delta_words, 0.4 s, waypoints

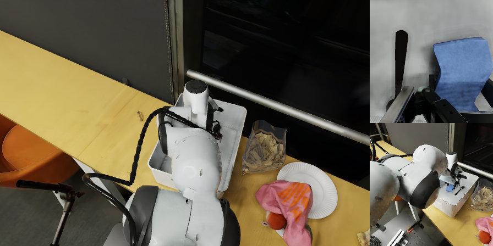R 40 889 573, 2 99 10, -97 -1 22, 63. Camera 918, -1 81 58, 100 1 0

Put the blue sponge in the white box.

R left 1 up 45 near 1 tipaway 0 open 15
